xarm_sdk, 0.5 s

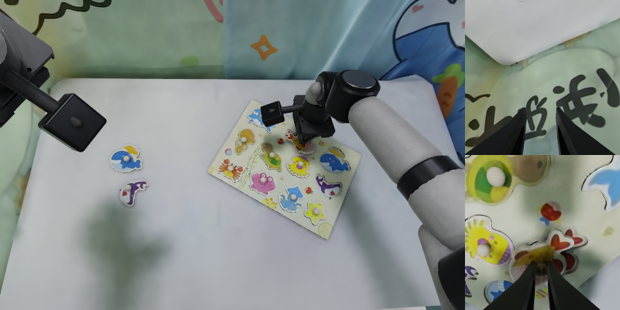R 521 -260 29, -17 0 -99, 99 1 -17, 11. L 446 185 313, 21 37 -91, -87 49 0, 27. Camera 251 -48 607, 37 -7 -93, -5 -100 6
right.set_servo_cartesian([521.3, -260.0, 28.6, -170.2, 0.1, 90.6])
right.set_gripper_position(101)
left.set_servo_cartesian([445.9, 185.2, 313.5, -180.0, 24.8, -119.7])
left.set_gripper_position(258)

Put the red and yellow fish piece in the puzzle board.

right.set_servo_cartesian([530.1, -260.8, 25.7, -170.8, 0.1, 90.3])
right.set_gripper_position(0)
left.set_servo_cartesian([445.8, 185.4, 313.4, -180.0, 24.8, -119.6])
left.set_gripper_position(268)
